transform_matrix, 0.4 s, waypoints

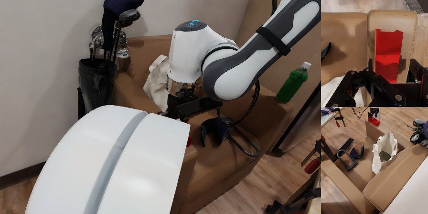R 539 295 45, 0 -6 -100, 21 98 -5, 70. Camera 279 680 482, 53 -60 -60, -70 -71 9
matrix: -0.977 0.214 0.005 0.539 0.213 0.975 -0.057 0.295 -0.017 -0.055 -0.998 0.045; gripper: 0.070

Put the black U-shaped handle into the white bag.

matrix: -0.867 0.498 -0.015 0.494 0.498 0.866 -0.033 0.206 -0.004 -0.036 -0.999 0.076; gripper: 0.063
